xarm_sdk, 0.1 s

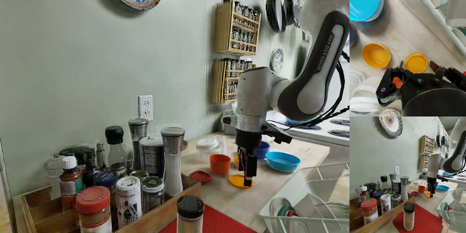R 343 228 15, 1 -1 -100, -64 77 -2, 87. Camera 79 774 332, 73 -66 -20, -67 -74 1
arm.set_servo_cartesian([343.1, 227.7, 15.4, -179.0, 0.0, -140.1])
arm.set_gripper_position(850)

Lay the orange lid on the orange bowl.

arm.set_servo_cartesian([346.4, 233.7, 3.4, -179.8, 0.2, -140.2])
